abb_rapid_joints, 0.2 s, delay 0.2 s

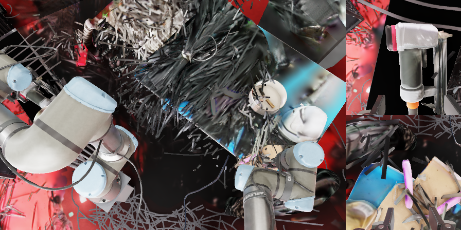R joints -70 -86 -130 -53 89 177, 413 -263 599, 0 0 -100, -39 92 0, 48. L joints -1 -90 -118 -63 91 2, 138 711 640, 0 0 -100, 100 -5 0, 75. Camera 78 -17 1697, 26 17 -95, 54 -84 0
T_ROB_R: MoveAbsJ [-69.7,-85.8,-130.1,-52.8,89.1,177.4], vmax, fine, tool0;
T_ROB_R: g_MoveTo 48.2;
T_ROB_L: MoveAbsJ [-1.0,-90.4,-118.0,-63.0,91.1,1.7], vmax, fine, tool0;
T_ROB_L: g_MoveTo 75.5;

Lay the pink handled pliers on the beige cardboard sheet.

T_ROB_R: MoveAbsJ [-69.7,-83.2,-127.5,-58.1,89.1,177.4], vmax, fine, tool0;
T_ROB_R: g_MoveTo 60.1;
T_ROB_L: g_MoveTo 75.1;
